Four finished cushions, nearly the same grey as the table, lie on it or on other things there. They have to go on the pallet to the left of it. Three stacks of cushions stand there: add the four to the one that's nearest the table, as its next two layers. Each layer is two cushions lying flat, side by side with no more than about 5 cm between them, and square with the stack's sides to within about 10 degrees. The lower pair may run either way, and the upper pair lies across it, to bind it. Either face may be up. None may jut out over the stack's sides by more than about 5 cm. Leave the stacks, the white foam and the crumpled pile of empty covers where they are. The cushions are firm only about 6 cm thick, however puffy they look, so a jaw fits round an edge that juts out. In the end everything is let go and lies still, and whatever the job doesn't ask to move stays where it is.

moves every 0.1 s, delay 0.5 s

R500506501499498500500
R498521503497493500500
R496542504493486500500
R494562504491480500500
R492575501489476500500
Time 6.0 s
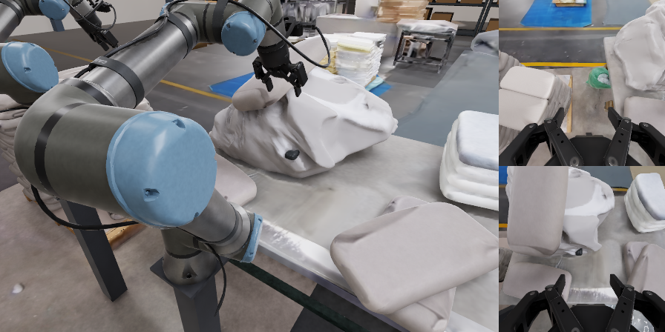C533 R526572451529589536581497441088 L357567570528586542581503441088

R489581497490474501500
R487579492490474502500
R487570490492476502500
R489556489494481502500
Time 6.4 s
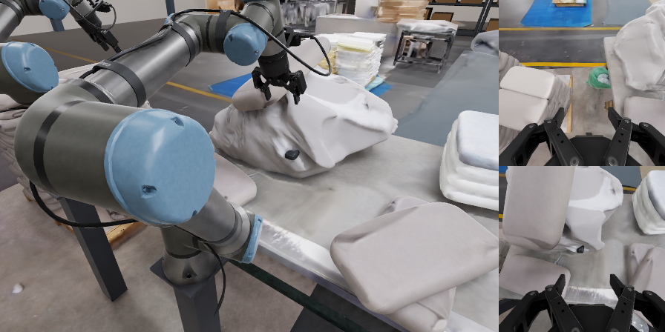C533 R525585452524591533589493454088 L357567570528586542581503441088

R492536492497488501500
R496516496499495501500
R499504500
hold
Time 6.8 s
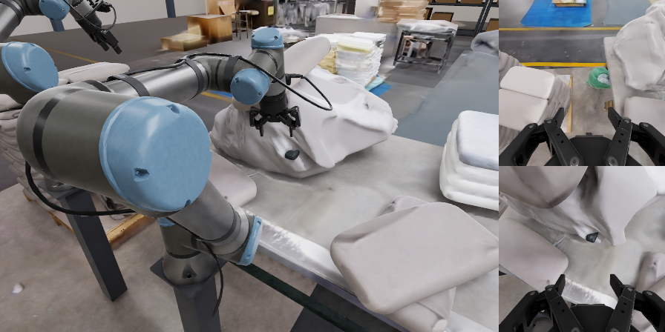C533 R521610451514595529598491482088 L357567570528586542581503441088

hold
hold
R499505501499497500500
R496519502498491500500
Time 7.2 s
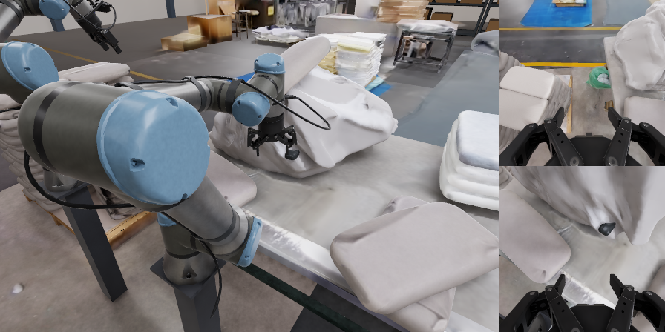C533 R518622448508596526600492496088 L357567570528586542581503441088

R490538503495482500500
R484556502493474500500
R479566499492467500500
R476570493493465501500
R475567488493465502500
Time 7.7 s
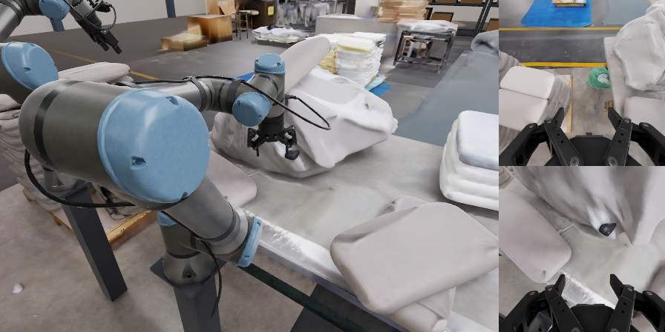C533 R518623448508596526600492499088 L357567570528586542581503441088

R476559484494469503500
R480546485495475503500
R486529488497484502500
R493513495499492501500
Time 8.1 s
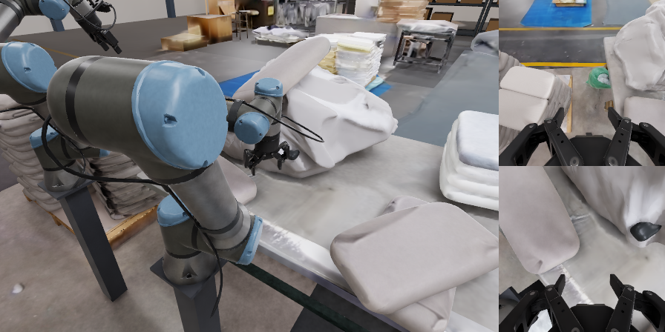C533 R513643448500598520595493532088 L357567570528586542581503441088

R498503498
hold
hold
hold
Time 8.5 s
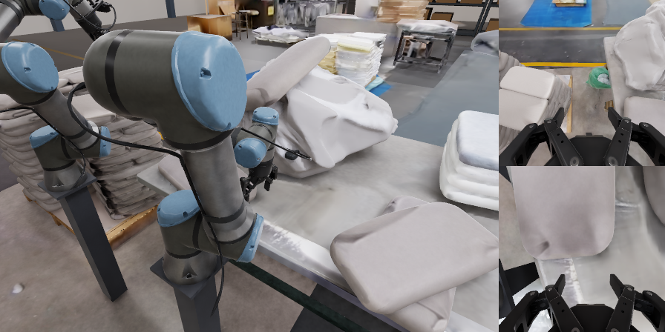C533 R504664443491599510576500565088 L357567570528586542581503441088

hold
L501504501499501500500
L504514505495503499500
L508531509490507498500
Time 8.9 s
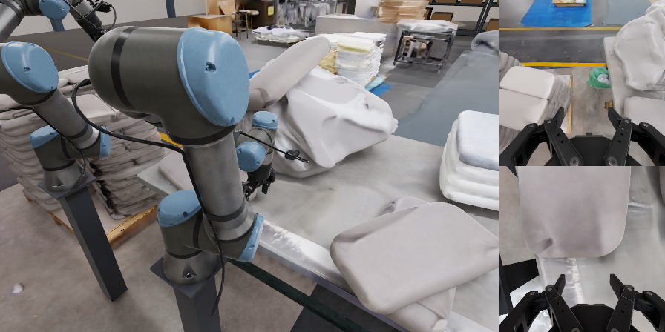C533 R504665443490599510574500567088 L357567570528586542581503441088

L513548512484511496500
L518563512479514495500
L522574509475516493500
L526584503472518491500
L529589495470519489500
L532591486468519487500
L534589476467517485500
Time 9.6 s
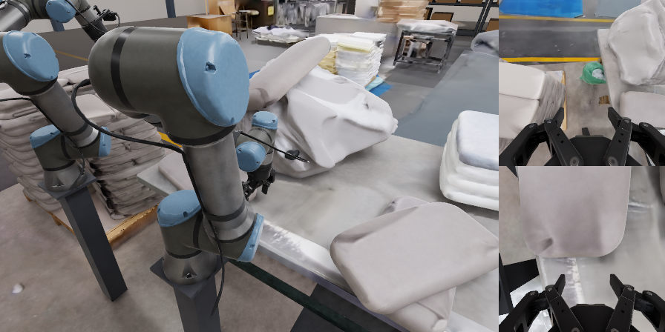C533 R504665442490599510574500567088 L360579573534590527575492434088

L534586467466516483500
L533580459466514482500
L531572454467512482500
L529563450468508483500
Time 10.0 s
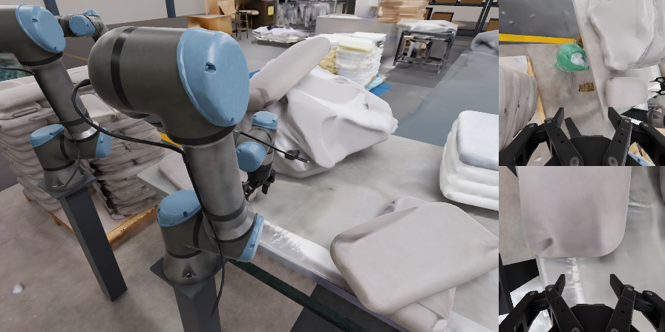C533 R504665442490599510574500567088 L369609574546588486556459428088

L527554449469506484500
L523546450471504486500
L520537454475502488500
L516529459478500490500
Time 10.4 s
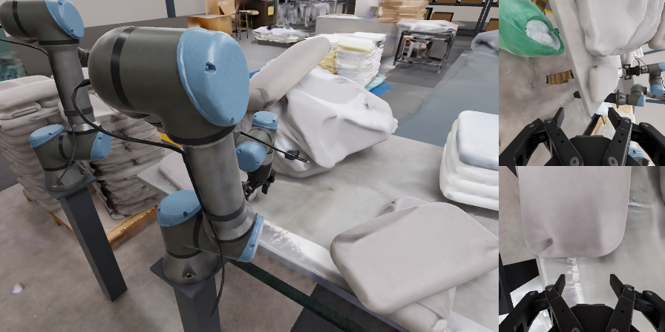C533 R504665442490599510574500567088 L381639562555562443531422445088

L513522466482499492500
L509516475486499494500
L505509484492500497500
L502504493497500499500
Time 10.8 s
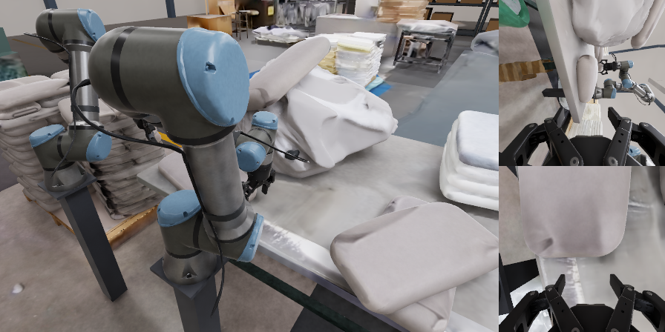C533 R504665442490599510574500567088 L391659544559524423510403477088

L501501497
hold
hold
hold
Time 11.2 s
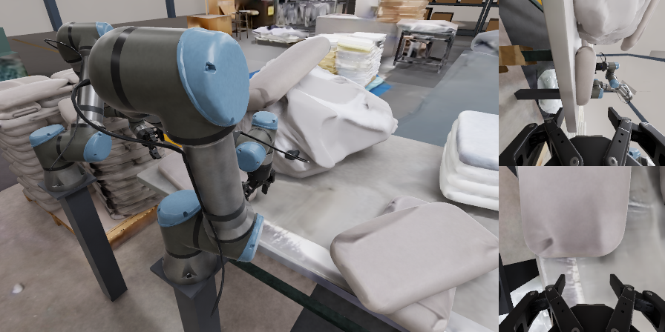C533 R504665442490599510574500567088 L395666533560502420501400498088

hold
R497504503
R495508505
R493512508
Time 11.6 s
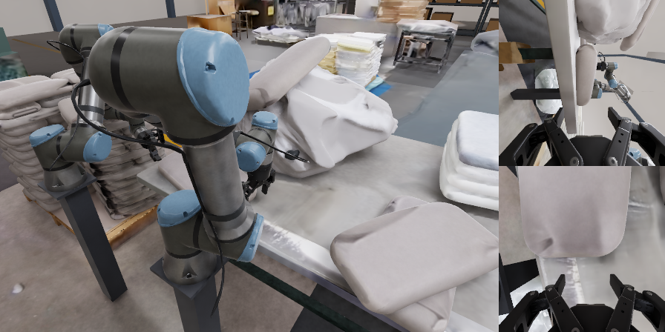C533 R504665442490599510574500567088 L396667532560500420500400500088

R493512507
R493512508
R493512507500501499500
R493510508
R492508508
R491504510
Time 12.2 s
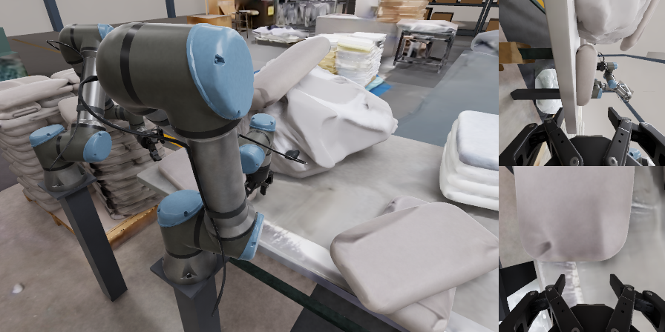C533 R502667444490599510574500567088 L396667532560500420500400500088

R489502511
R489500511
R489500512
R490500512
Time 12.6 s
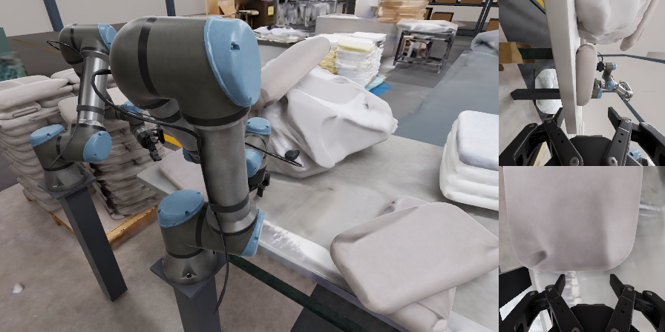C533 R499671447491599511575500566088 L396667532560500420500400500088

R490500513
R490499512
R489499512
R489499512
